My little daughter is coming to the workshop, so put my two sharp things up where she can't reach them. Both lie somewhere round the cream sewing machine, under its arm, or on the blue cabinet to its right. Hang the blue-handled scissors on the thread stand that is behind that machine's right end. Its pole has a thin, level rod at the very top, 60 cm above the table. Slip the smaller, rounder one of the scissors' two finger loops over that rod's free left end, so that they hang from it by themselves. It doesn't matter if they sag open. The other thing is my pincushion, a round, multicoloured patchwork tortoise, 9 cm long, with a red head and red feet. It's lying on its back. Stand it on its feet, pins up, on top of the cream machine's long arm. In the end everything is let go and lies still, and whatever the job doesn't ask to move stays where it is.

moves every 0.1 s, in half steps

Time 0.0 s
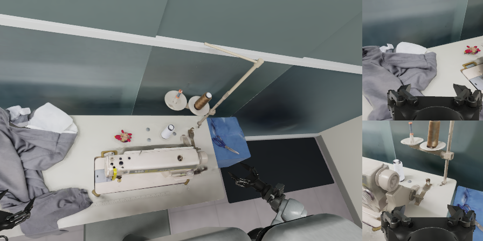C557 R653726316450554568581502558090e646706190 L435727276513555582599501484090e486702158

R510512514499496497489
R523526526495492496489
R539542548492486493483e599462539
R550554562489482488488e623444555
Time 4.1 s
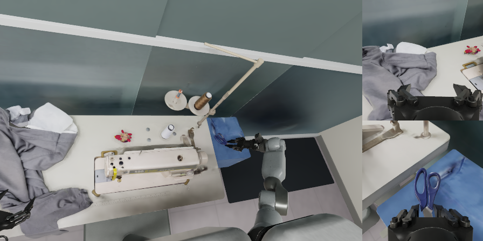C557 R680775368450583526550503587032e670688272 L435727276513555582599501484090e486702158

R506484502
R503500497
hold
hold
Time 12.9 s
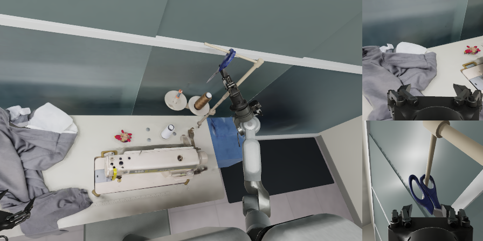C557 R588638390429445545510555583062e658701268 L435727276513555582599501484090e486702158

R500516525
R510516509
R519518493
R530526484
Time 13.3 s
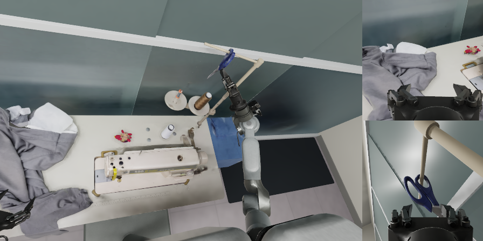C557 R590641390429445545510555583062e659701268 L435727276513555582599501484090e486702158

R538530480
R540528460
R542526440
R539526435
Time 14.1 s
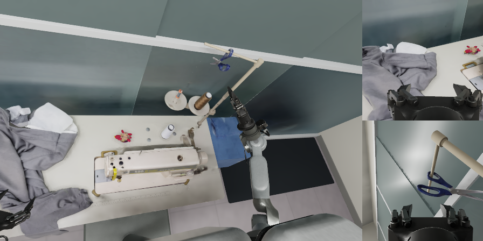C557 R603649373430445545510555583062e668701250 L435727276513555582599501484090e486702158

R504504495e516486495
R498504499
hold
hold
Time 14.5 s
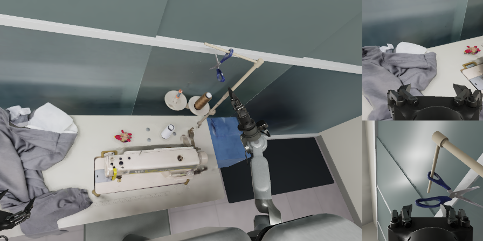C557 R604649373429445545510555583062e669700249 L435727276513555582599501484090e486702158

hold
hold
hold
hold
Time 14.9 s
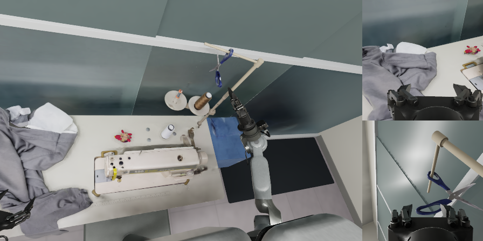C557 R604649373429445545510555583062e670700249 L435727276513555582599501484090e485702158

L512506516501506498500
L525514533503510499500
L545524558503520497500e457492510
L557532572504524495500e440490517
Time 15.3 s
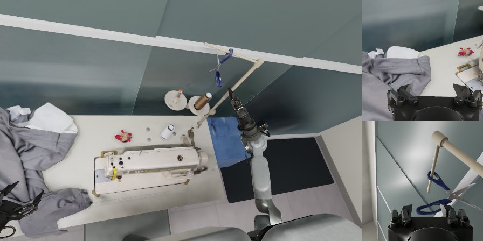C557 R604649373429445545510555583062e670700249 L441730285522553582597500474090e480702161

L569542582504530493500
L576544593504532493500
L574542599504532493500
L575542597504532493500e438512579
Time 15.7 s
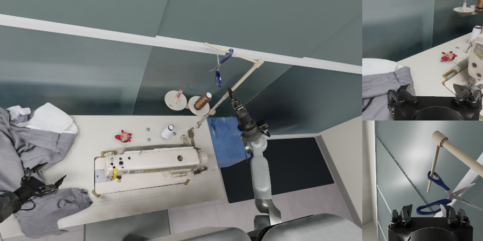C557 R604649373429445545510555583062e670700249 L457738304542549576588497453090e468705173

L575546595504530493500e441510586
L575546595504530495500
L577544595504530495500
L575542597504530495500
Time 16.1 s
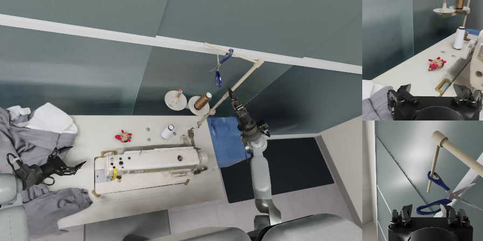C557 R604649373429445545510555583062e670700249 L474746323560544567575496434090e460708194

L577544595504530495500
L580546594503530497500e491506629
L584550587503526497500e502502622
L586550581505524497500
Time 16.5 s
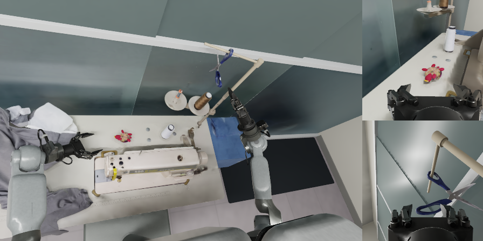C557 R604649373429445545510555583062e670700249 L491755342573540555560498420090e459710218

L583552562504520499500
L577548549504514499500
L557544531504508499500
L546538521
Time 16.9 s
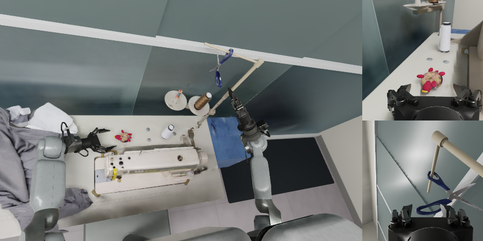C557 R604649373429445545510555583062e670700249 L505764350578538549553501415090e466711232

L527528513502500501500e504498514
L522516509e497496510
L508510502
hold
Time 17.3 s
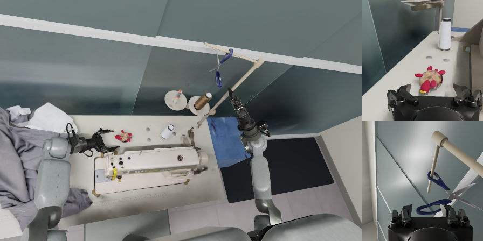C557 R604649373429445545510555583062e670700249 L509767352578538549553502415090e467711234

hold
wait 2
L515512507
L529524513
L543528516
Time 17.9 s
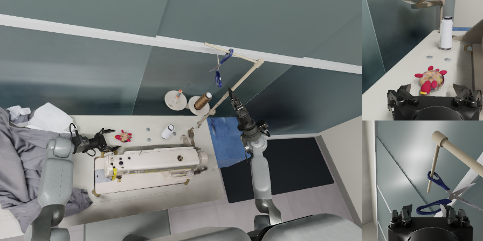C557 R604649373429445545510555583062e670700249 L513770354578538550553502415090e469711236

L542524519
L538516520
L534510517
L524506512
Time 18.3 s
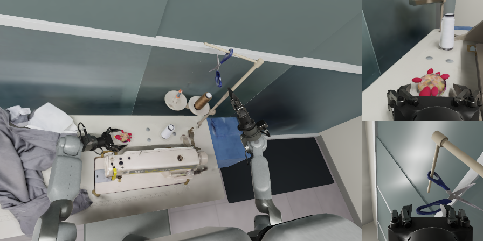C557 R604649373429445545510555583062e670700249 L520772357578538549553502415090e473712239

L517502507
L507502504500502500460
L504500501500502500460
L502500501500500500460
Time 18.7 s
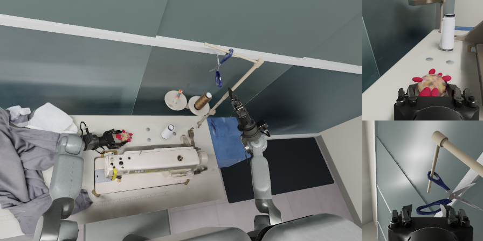C557 R604649373429445545510555583062e670700249 L521773358579538549552502415055e473712241

L503502499500500500460
L503502499500500500460
L503502497500500500460
L503502499500500500460
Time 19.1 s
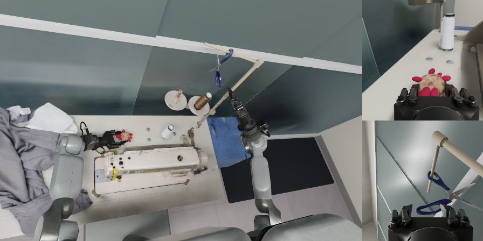C557 R604649373429445545510555583062e670700249 L521773358578538549552502415050e473712241

L501500498500500500460
L500486500
L500472500
L497450501
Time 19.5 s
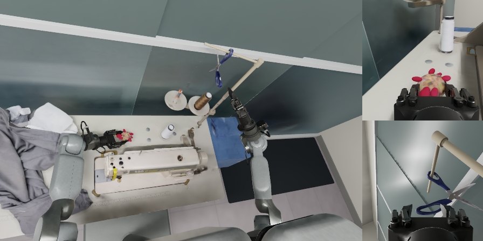C557 R604649373429445545510555583062e670700249 L522769358578538549552502415050e473712239

L497436501
L497456501
L498484499
hold
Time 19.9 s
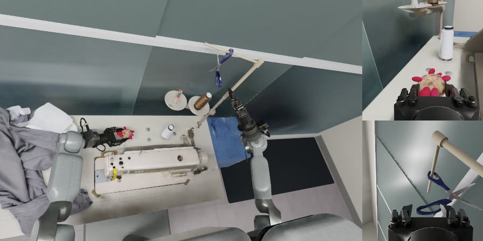C557 R604649373429445545510555583062e670700249 L521763358578538549552502415050e471712238

hold
hold
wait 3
L502486501506508506490
L503474499513514511490
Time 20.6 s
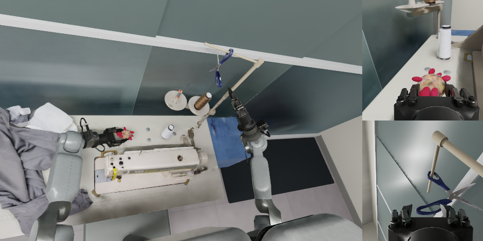C557 R604649373429445545510555583062e670700249 L521762357579538548549506413050e470711238

L508456502524524516490
L513452500531532522490
L520442502538536527490
L525436500541540530490
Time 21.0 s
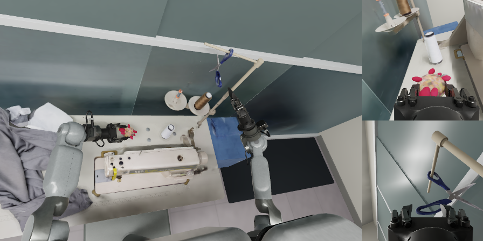C557 R604649373429445545510555583062e670700249 L524752357582542538525533409050e466708241

L531432495540542532490
L533428496540542532490
L537428495542542534490
L540428494542540534490e468462530
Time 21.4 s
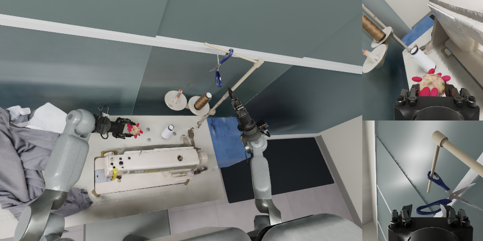C557 R604649373429445545510555583062e670700249 L530738355581552527488560421050e462703247

L542426492541538536490e466460529
L543430490540536540490
L550428486542534540490
L551430485544532541490
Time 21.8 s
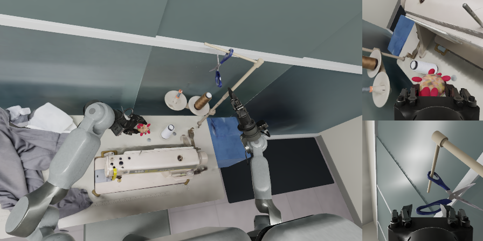C557 R604649373429445545510555583062e670700249 L538725353569567526452570447050e457696252

L552434481546528540490e476464522
L553438479548524540490e477464520
L553448472550518541490
L560450469551516537490
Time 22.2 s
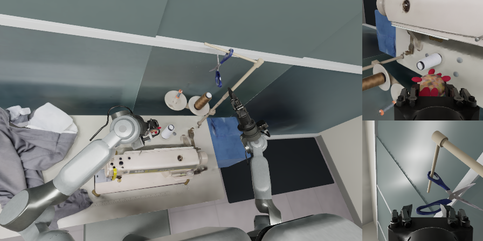C557 R604649373429445545510555583062e670700249 L546714351552574544426564479050e455692255

L562458463552514533490
L561466460553510531490
L558476455550508526490
L555480452547508523490e508514488
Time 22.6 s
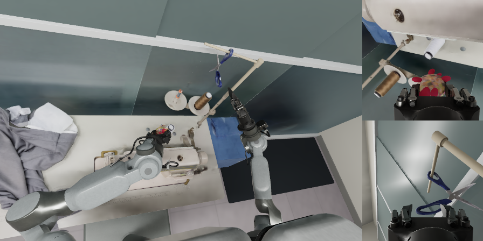C557 R604649373429445545510555583062e670700249 L554707346537562569412548505050e457695253

L544490453542506519490e500514481
L537494455541508517490
L527502454540508513490
L519506453537508509490
